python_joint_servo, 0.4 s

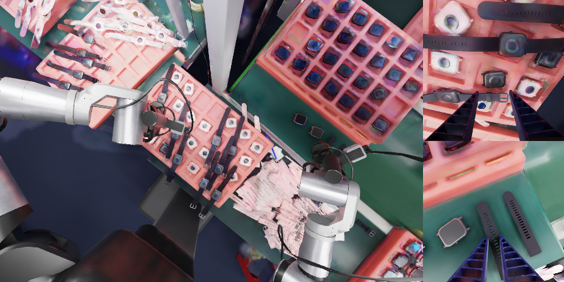R joints -54 -31 32 -71 -21 75 -34, 580 -245 104, 55 -21 -81, -36 -93 -1, 20. L joints -65 83 -82 -120 74 63 101, 281 298 88, 1 0 -100, -94 -35 0, 49. Camera 369 115 801, -3 -2 -100, 63 -78 -1
right.servo_j([-0.949, -0.542, 0.561, -1.237, -0.370, 1.308, -0.593])
right.gripper.move(0.020)
left.servo_j([-1.127, 1.455, -1.425, -2.101, 1.294, 1.099, 1.755])
left.gripper.move(0.049)

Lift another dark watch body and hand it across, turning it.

right.gripper.move(0.032)
left.servo_j([-1.091, 1.411, -1.449, -2.062, 1.241, 1.064, 1.740])
